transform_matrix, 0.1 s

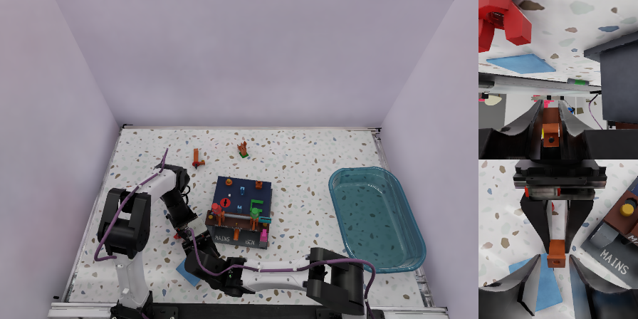R 198 159 98, 74 50 -46, 54 -84 -4, 33. L 221 175 64, -47 -27 -84, 53 -85 -2, 17. Camera -94 14 996, 56 1 -83, 1 -100 -1
right matrix: 0.402 0.542 0.738 0.198 0.220 -0.839 0.497 0.159 0.889 -0.038 -0.457 0.098; gripper: 0.033
left matrix: 0.702 0.533 -0.471 0.221 0.458 -0.846 -0.273 0.175 -0.544 -0.024 -0.838 0.064; gripper: 0.017

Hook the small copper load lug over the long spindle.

right matrix: 0.402 0.542 0.738 0.198 0.213 -0.839 0.501 0.159 0.890 -0.045 -0.453 0.098; gripper: 0.034
left matrix: 0.704 0.532 -0.470 0.221 0.457 -0.846 -0.274 0.175 -0.543 -0.022 -0.839 0.064; gripper: 0.000
